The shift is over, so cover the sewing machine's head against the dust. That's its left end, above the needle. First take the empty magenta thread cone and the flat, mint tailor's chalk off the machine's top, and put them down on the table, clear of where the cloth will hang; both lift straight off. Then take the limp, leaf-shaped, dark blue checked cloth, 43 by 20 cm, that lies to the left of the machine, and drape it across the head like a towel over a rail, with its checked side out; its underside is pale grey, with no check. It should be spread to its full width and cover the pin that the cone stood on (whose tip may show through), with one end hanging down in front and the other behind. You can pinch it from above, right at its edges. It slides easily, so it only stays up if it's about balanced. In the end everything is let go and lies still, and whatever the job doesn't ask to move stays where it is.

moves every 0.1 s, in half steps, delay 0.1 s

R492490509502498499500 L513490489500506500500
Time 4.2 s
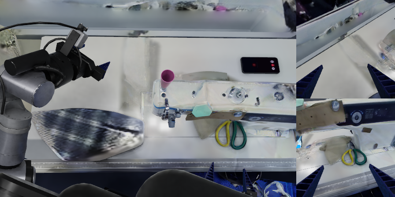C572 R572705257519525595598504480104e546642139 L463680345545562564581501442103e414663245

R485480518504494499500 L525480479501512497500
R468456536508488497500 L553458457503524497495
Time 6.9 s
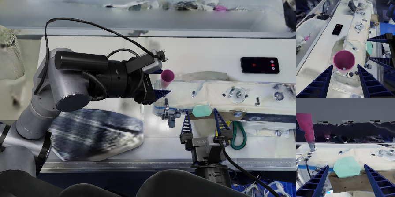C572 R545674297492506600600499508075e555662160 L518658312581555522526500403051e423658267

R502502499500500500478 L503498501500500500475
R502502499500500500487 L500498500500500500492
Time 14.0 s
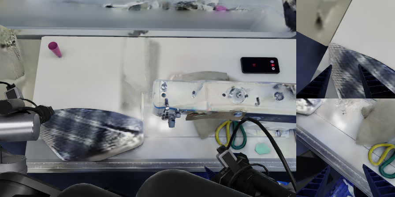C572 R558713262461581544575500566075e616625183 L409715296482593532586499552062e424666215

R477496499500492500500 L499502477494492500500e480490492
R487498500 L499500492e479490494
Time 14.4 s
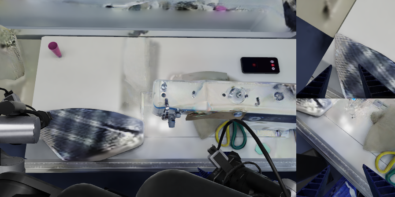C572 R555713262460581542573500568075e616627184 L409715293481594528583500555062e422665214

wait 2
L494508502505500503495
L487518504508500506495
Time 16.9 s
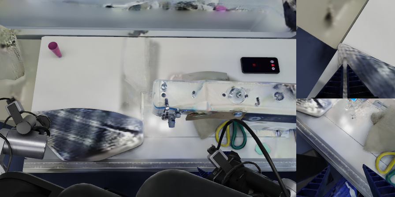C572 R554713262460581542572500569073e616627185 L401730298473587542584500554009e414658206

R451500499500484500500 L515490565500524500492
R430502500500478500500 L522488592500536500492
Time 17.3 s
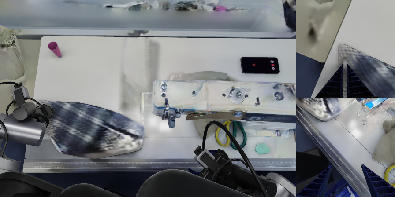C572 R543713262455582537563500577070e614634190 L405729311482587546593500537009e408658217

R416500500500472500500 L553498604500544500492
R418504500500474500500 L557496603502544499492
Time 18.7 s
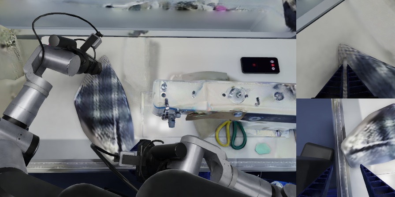C572 R490714262443582504506500600064e585654228 L456728358529587540581500441009e417653271

hold
hold
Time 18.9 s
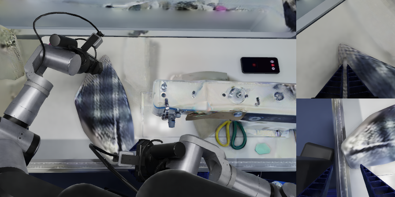C572 R490715262443582504506500600064e584655228 L457728358530587540581500441009e417653271

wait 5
R496510499500500500493
R489518497500500500493
R471538495500498500487
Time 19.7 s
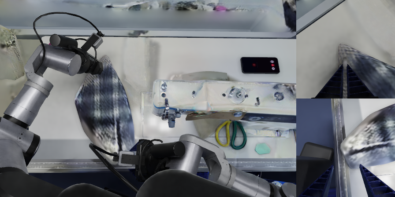C572 R489716262443582504506500600057e583655228 L457728358530587540581500441009e417653271

R460554494501498502490
R466552492498498501493
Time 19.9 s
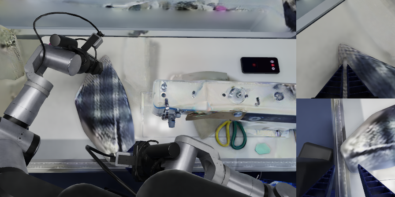C572 R485721262443582504505499600049e580657228 L457728358530587540581500441009e417653271

R477542493
R481530500
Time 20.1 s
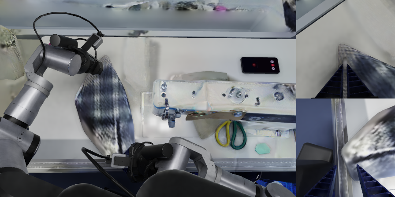C572 R483726261443582503505500600047e577659227 L457728358530587540581500441009e417653271

R485528499
R489518499
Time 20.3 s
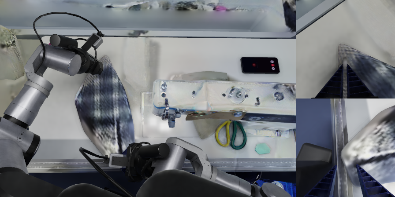C572 R481729261443582503505500600047e575660227 L457728358530587540581500441009e417653271

R492512496
R497508497500500500460
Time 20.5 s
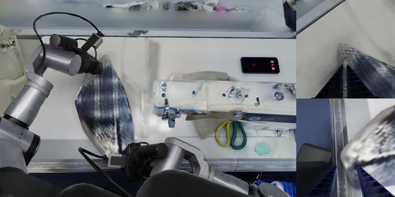C572 R481729262443582503505500600046e575660227 L457728358529587540581500441009e417653271

R499504496500500500460
R500504494498500501468
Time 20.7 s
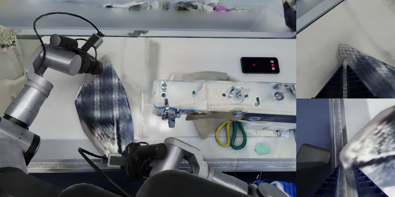C572 R480730261443582503504500600013e574660227 L457728358529587540581500441009e417653271

R501502502500500500488
R501502502500502500489
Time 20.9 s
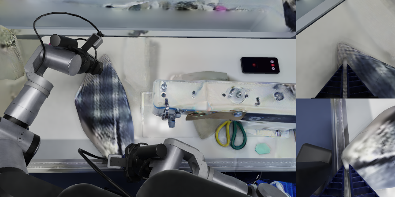C572 R480730261443582502504500600013e574660227 L457728358529587540581500441009e417653271

R501502502500502500489
R501500502500500500489
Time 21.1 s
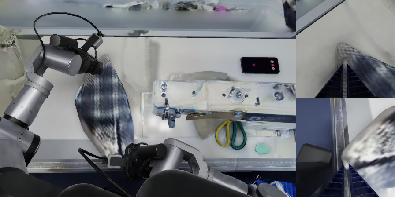C572 R480730261443582503505500600013e574660227 L457728358529587540581500441009e417653271

hold
hold
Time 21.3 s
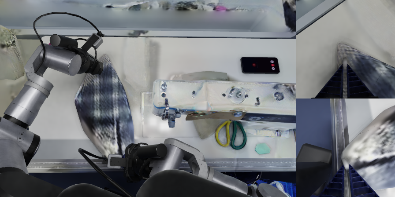C572 R480730261443582502505500600013e574660227 L457728358529587540581500441009e417653271

hold
hold
R500488500 L499490498503500501492
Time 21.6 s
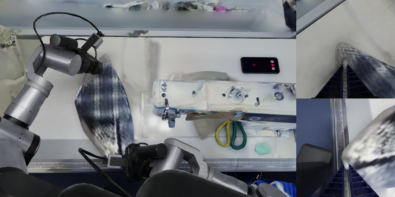C572 R480730261443582502505500600013e574660227 L457728358529587540581500441009e417653271

R498478501 L500478494
R494450502 L499454485510500505492
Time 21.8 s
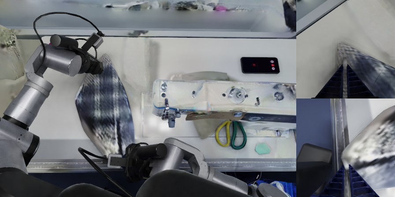C572 R480728261443582502505501600013e574660228 L457726358529586541581500442009e416653269

R492426503499500504490 L501434478515500506492
R491412503500500506490 L506420475516502505492
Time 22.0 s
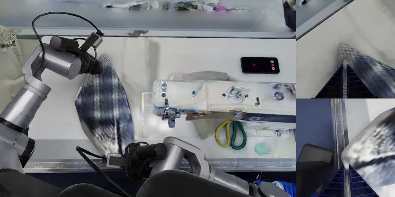C572 R480721261443582502505501600013e575659229 L457720355527585545582505442009e413653266

R492410501 L505414477517502507492
R492398501500498506490 L506400485520502508492
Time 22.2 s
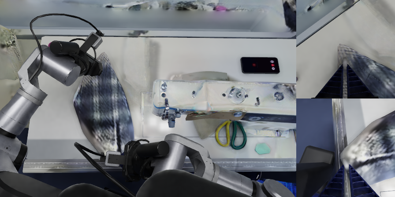C572 R480713262442581502506501600013e576657231 L458711353525583550581509443009e409652263

R490386501499498509490 L506388492522502510492
R490374509499498509490e505460547 L504374507526504508492
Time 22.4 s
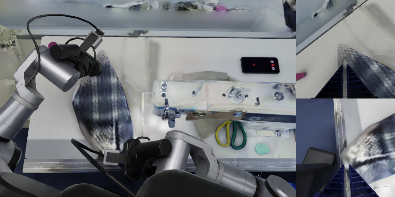C572 R479702262440580502506503600013e577654235 L458700351523580555581516443009e406650262

R489366512499498511490e501454554 L505368515528504508492
R490362516499498511490 L502364520528502510492
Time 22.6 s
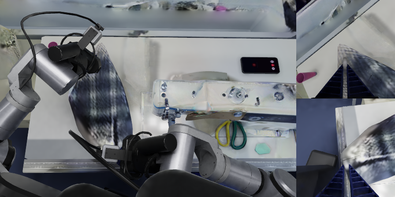C572 R478688264437578501506504600012e577650240 L458688352521576562580523444009e404648263

R492364513499500509490 L506362519528504510492
R490362514499500511490 L507360521528504510492
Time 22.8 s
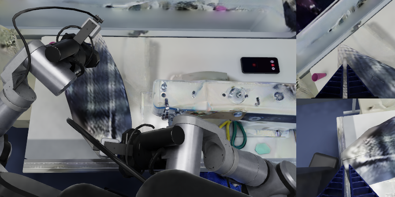C572 R478674265435576500507506600012e576645245 L459674354519571568578531446009e403644265

R491364511499498511490 L505360522528502508492
R492364515499498511490 L507358521528502508492
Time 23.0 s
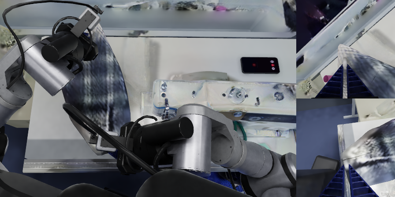C572 R477664266433574500507506600012e575641249 L459664355518567572577537447009e402642268

R492364515499500511490e499412549 L508360518528504508492
R508370510499500511490e514410537 L528364516528506508492
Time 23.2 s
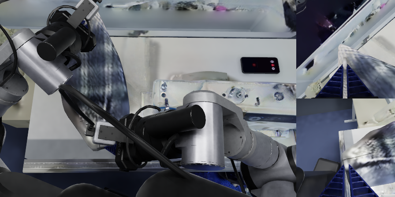C572 R477650268430571499506508599011e574634253 L459651357517560578575544450009e403637272

R522378510501500508490 L547370514526508508492
R549410501500502506490 L587400507520512504492
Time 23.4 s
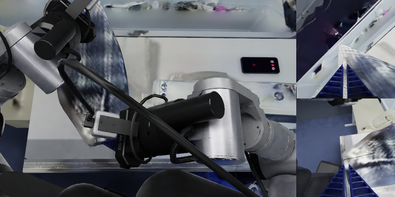C572 R479634269427568499507509599011e576624257 L464635358517552584572552453009e406631279

R566436491502502506490 L612430501513514502492
R581470484503502503490e575486467 L630466493507516502492e574464566
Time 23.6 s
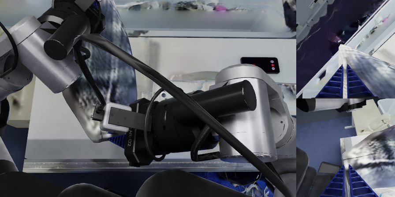C572 R486627269426567500508508599011e581620256 L475628358521549585569554452009e412628286

R584490479503502503491e582496454 L635482493504514499492e580468556
R586504480503502501491 L636498491500514500492
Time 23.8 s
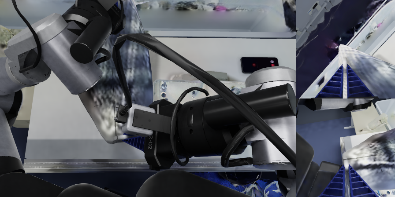C572 R495626268425566502509507599010e589620252 L489626357525548584567555449009e420625292

R584506479503502501491 L633500490500516500492
R584506479503502501491 L633500488500516500492
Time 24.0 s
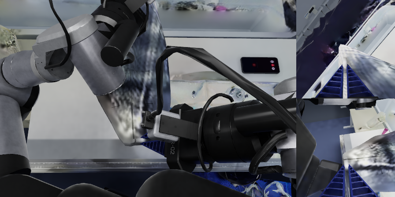C572 R504626266425566503510506599010e595621246 L503627356530548582564554445009e430624296

R584506479504502501491e570500426 L633498490500514500492
R580518480e569500416 L627512490496514499492e587480515
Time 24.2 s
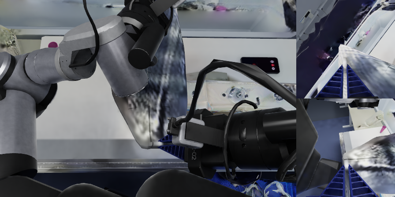C572 R513627264425566505510505599010e602622239 L517627354534549580561554442009e440623298

R577534479501502497491 L619526490491512499492e577484508
R546568479499502496492 L572562495478506499492
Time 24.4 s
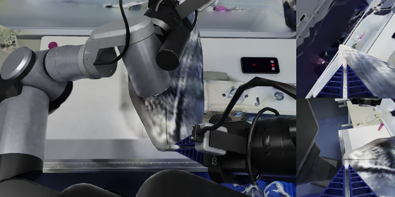C572 R521630263425566506511504599010e608624231 L529630353538552577558552437009e447623299

R518594479501500496492 L534588499470504497492
R503606476499498496492e510546436 L504602505466500499492
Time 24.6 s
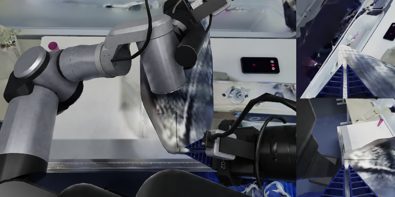C572 R524639262427568508513502599010e610629224 L533639352539560570557544431009e450624299

R498606475496498495492e506540437 L501600504468498498492
R497604478496498493492 L499596503468498498492
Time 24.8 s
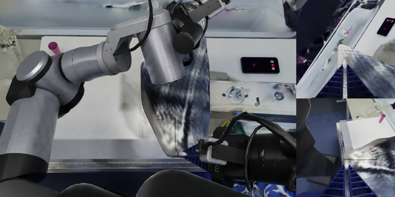C572 R524650261428569508513502599010e610633218 L533649352540567562557535426009e450627298

R494598481498498494492 L498592501468500498492
R494592487 L498582501472500499492
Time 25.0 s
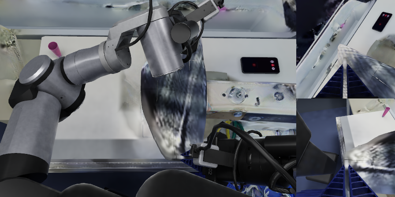C572 R524660260430571508513501599010e609637213 L533659352540574554557526422009e450630297

R495586491497498497492 L499578496472498499492
R497580497496498495492 L499570492475498500492
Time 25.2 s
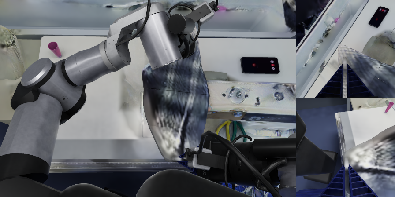C572 R524669259431572508512501599010e608641209 L533667351541579546557517420009e451632296

R496574501498498494492 L497564492477498499492
R497570505498500494492 L499558492478500499492
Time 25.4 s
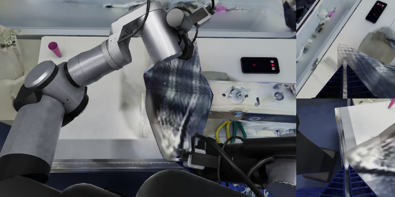C572 R524677260433574507512501599010e606644208 L534674349541583539557510419009e452633295

R497568505 L497558492478500499492
R497548503497500497492 L496544495483498499492
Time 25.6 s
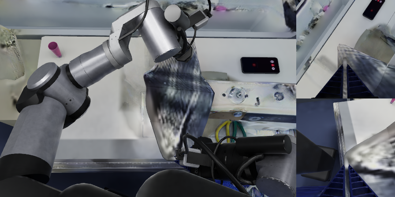C572 R524682261434575507512501599010e605645207 L534678349541584534557505418009e453634295

R497532499 L497530497490498501492
R497514497 L500512500
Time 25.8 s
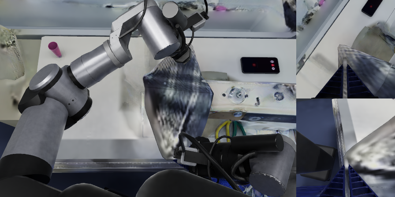C572 R524687262435576507512501599010e604647206 L533682348541586529558500419009e454635295

R496506495 L500504500
R496500495
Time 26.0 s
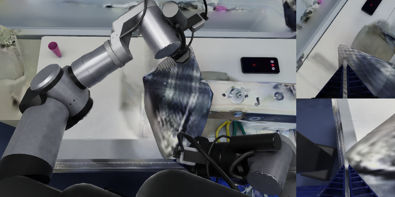C572 R524687262435576507512502599010e604647206 L533683348541587529558500419009e454635294

R496500495
R496500495
R496500495
R497500497
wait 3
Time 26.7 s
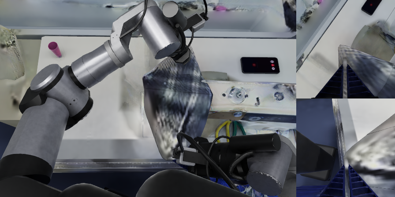C572 R524688261435576506512502599010e604647206 L533683348541587529558500418009e454635294

hold
R500500500500500500531 L500500500500500500532
R500500500502500499531 L500500500500500500532
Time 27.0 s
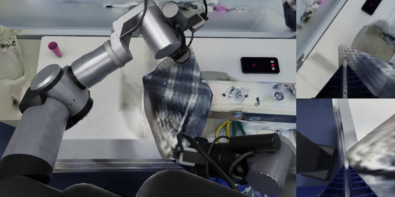C572 R524688261435576506512502599017e604647206 L533683348541587529558500418016e454635294

R500500500502500499524 L501500502500500500524
R500500500500500500506 L501500502500500500506
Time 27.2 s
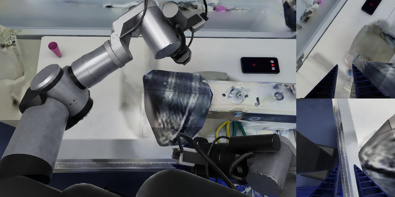C572 R523687261435576507512502599040e604647206 L533683348541587529558500418039e454635294

hold
hold
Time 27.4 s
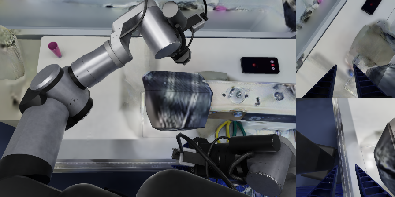C572 R523688261435576506512502599040e604647206 L533683348541587529558500418039e454635294

hold
R508490497 L495488504
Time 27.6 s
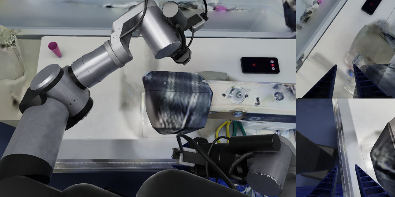C572 R523688261435576506512502599041e604647206 L533683348541587529558500418039e454635295

R515482493 L488476508
R540470487500502500506 L467448521500500500505
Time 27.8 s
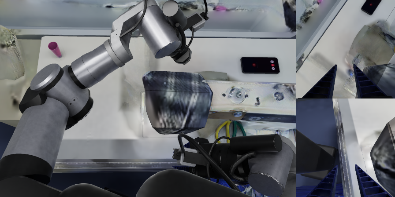C572 R525686261435576506512502599041e605646205 L532681349540587529558500418039e453633295

R561462480500506500506 L451426529500500500505
R585474484502512499521 L422422532501498497522
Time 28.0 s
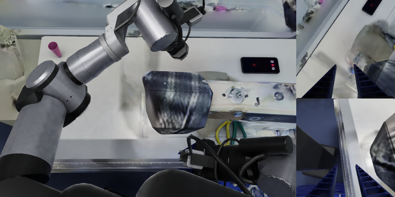C572 R529683259435575507513502599044e607644202 L529676350540587528558500418042e451631296

R599486488502516499518 L401430526501500497520
R580496495499514498517 L418452519500500500518
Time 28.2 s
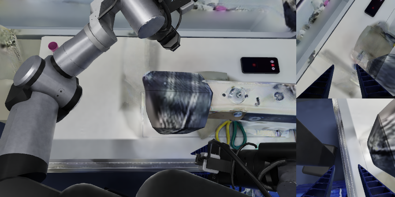C572 R538680257435575510516501599058e611639195 L520668353541587528558499418057e446628298

R552498498499510498508 L449468511500500500509
R523498499 L478486503500500500505
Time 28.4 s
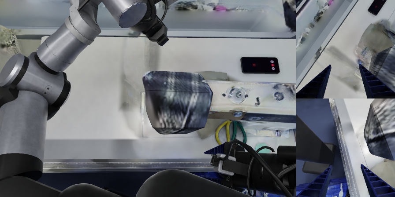C572 R545680257436576512521501598068e613636190 L513664355541587528558499418067e441626298

R508500499 L491496503
hold
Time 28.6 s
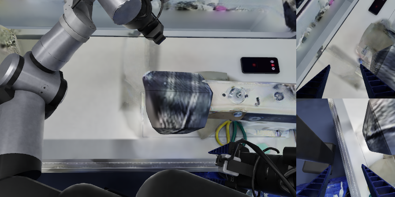C572 R547680256436576513522502598070e613635188 L511663355541587528558499418070e440626298

hold
hold
